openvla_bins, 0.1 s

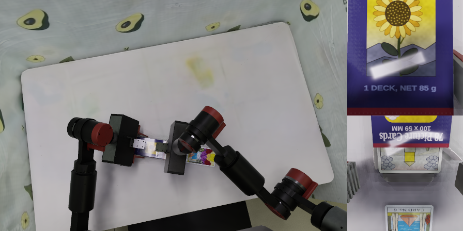R -8 113 921, -15 18 97, 15 -97 20, 70. L -104 102 955, 43 25 87, -15 97 -20, 60. Camera 976, 0 -20 -98

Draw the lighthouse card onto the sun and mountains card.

127 128 131 128 128 130 108 128 128 128 128 128 128 206
